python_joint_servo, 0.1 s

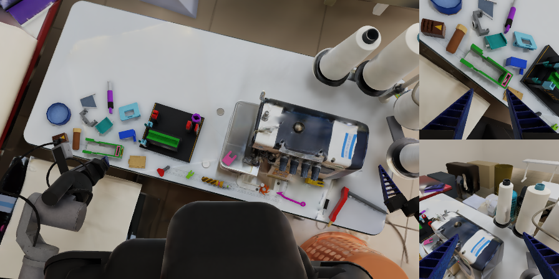R joints 76 -51 -52 -126 11 -41 -10, 243 -417 390, 89 36 -27, 38 -93 2, 103. L joints 26 37 4 -131 31 60 50, 276 330 97, 55 -4 -83, 37 -89 28, 55. Camera 145 -1 1159, 18 0 -98, 0 -100 0
right.servo_j([1.324, -0.886, -0.910, -2.190, 0.194, -0.717, -0.180])
right.gripper.move(0.103)
left.servo_j([0.457, 0.641, 0.076, -2.283, 0.545, 1.048, 0.870])
left.gripper.move(0.055)

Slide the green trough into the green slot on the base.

left.servo_j([0.332, 0.607, 0.076, -2.245, 0.524, 1.223, 0.733])
left.gripper.move(0.054)
